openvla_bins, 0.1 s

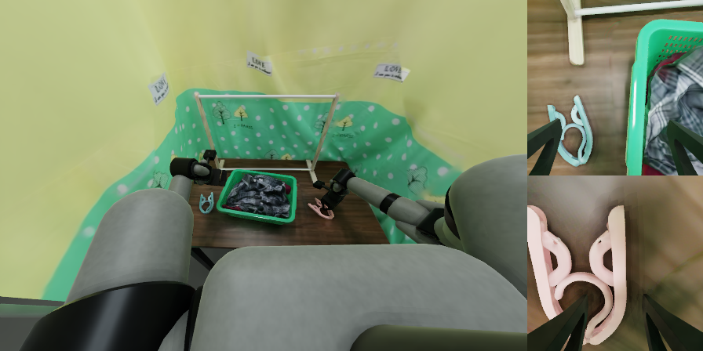R 328 157 759, -3 66 75, 77 -46 44, 46. L -219 16 675, 7 15 99, 99 7 -8, 89. Base. Camera 677, 0 -69 -72

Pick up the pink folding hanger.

127 128 129 128 127 128 128 128 128 128 128 128 128 255 128 128 128
